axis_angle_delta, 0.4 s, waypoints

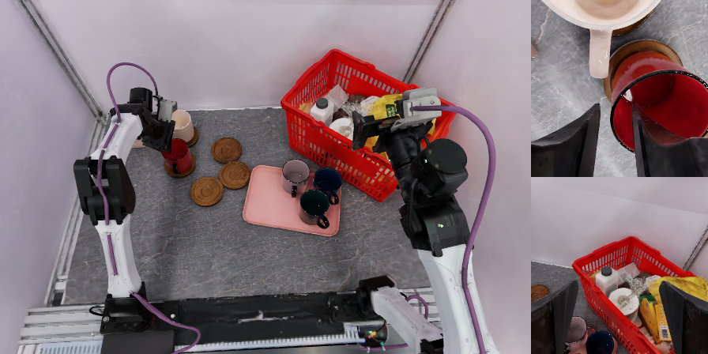R 294 -262 481, 98 14 12, 13 -98 12, 84. L 514 284 83, 39 -16 -91, -35 -94 1, 30. Camera -138 -13 967, 51 -3 -86, -5 -100 1

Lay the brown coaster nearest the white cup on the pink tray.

right position: 0.0 0.0 0.0; rotation: 0.56 -0.72 0.41 0.1
left position: -0.7 -0.4 6.9; rotation: 0.40 -0.90 0.19 0.4; gripper: 3.0
